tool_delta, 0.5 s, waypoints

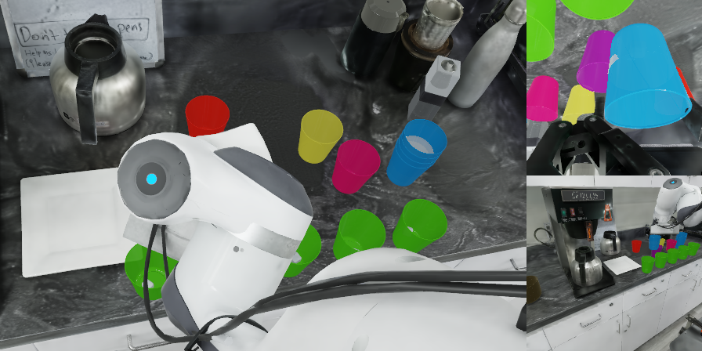R 46 678 430, 22 81 54, -93 1 38, 73. Camera 854, 13 83 54, 99 -15 0

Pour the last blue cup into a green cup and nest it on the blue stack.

R549479448505519511460
